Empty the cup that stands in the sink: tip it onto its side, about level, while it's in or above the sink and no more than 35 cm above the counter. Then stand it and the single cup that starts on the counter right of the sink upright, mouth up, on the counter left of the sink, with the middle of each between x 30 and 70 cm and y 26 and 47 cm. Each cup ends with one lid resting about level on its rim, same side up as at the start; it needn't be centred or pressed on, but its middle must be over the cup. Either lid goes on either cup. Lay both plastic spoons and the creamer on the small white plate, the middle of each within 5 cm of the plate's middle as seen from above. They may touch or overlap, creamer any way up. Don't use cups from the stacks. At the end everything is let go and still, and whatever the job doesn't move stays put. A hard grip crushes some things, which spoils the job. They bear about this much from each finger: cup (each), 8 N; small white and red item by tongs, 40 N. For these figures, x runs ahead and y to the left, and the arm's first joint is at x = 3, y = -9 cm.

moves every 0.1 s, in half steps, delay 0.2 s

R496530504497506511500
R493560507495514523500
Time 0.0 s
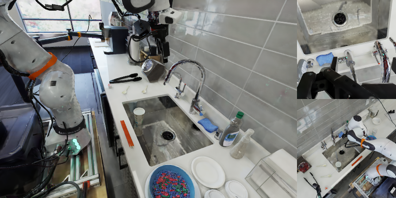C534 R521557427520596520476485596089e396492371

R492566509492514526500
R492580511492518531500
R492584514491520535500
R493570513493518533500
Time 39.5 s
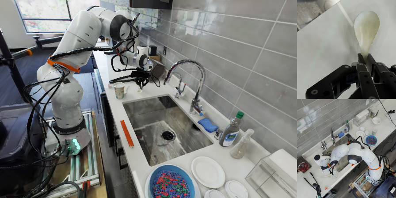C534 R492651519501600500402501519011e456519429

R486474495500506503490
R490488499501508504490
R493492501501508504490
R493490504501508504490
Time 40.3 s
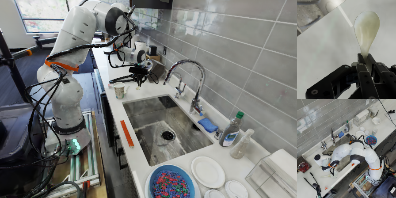C534 R490646518500600500402500521011e453515426

hold
hold
hold
R503502503
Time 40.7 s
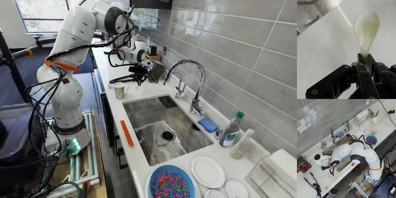C534 R489645518500600500402500522011e453514426

R503502503
R500502503
R500504503
R500504503
R500504503
R502504472500502500490
R504504442500506500490
R503504419500508500490
R503500400501510499490
R503492394503510497490
R502488392504510496490
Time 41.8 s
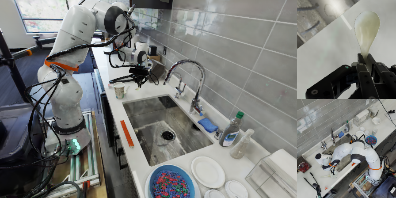C534 R491647510498600498403499526011e453512423

R503486391504508496490
R504486390506508494490
R506488391506508494490
R509488391506508494490
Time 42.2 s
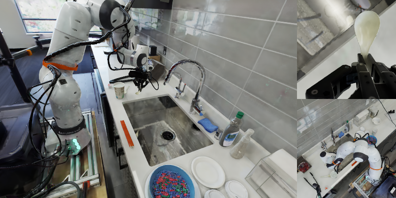C534 R492647496498600497405499531011e452507417

R510488390504508496490
R511488394504508496490
R514488394504508496490
R517488394506508494490
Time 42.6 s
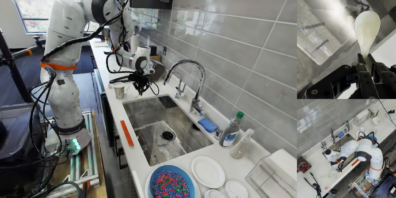C534 R494647482498600497407499537011e450503411

R517488397506506494490
R520488397506506494490
R523486396506508494490
R521486401506508494490
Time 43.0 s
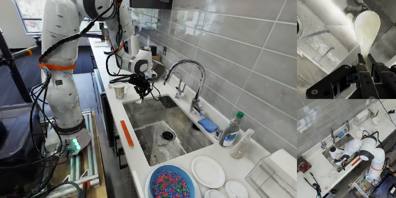C534 R498647468498600497409499542011e448500405

R524486401506508494490
R527488401506506494490
R527488404506506494490
R531488405503508494490
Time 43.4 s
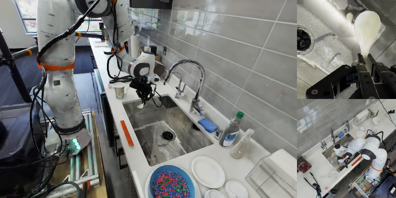C534 R502647454497600498412499547011e446497400

R534488405503508494490
R533488409504508493490
R536490409504508493490
R537490408504508493490
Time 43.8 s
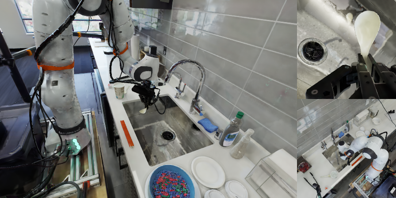C534 R508646441497600498415499552011e445496396

R536490412504506493490
R540490413503506494490
R543490413503506494490
R543490416503508494490
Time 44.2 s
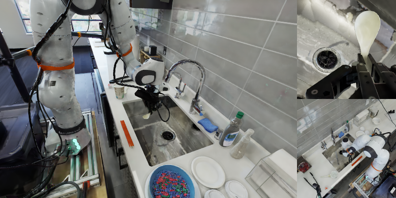C534 R514646428497600498418499557011e446496393

R547490417503508494490
R553488420503508494490
R554490424503506494490
R558492423504506496490
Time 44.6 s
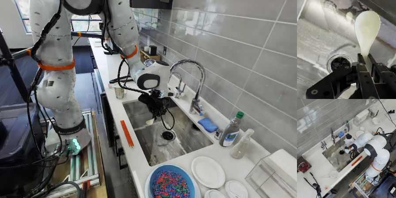C534 R520645415498600499421499561011e447496389

R560496421503508497490
R560500424501508499490
R563502424500508500490
R564504426500506500490
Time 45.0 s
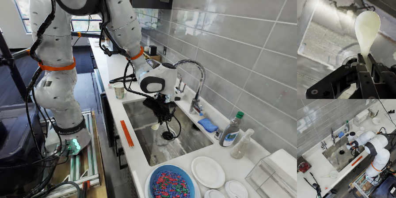C534 R529643404500600500424500565011e449496387

R564506429500506500490
R567506428500506500490
R571506427500508500490
R570506428500506500490
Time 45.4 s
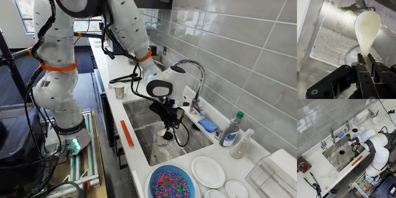C534 R537643393500600500428500569011e453498384

R571506427500506500490
R573506426500506500490
R571506430500508500490
R574506427500508500490
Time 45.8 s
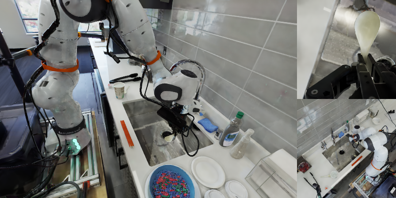C534 R547642383500600500431500573011e458500382

R574506427500508500490
R574506427500506500490
R575506426500506500490
R577508424500506500490
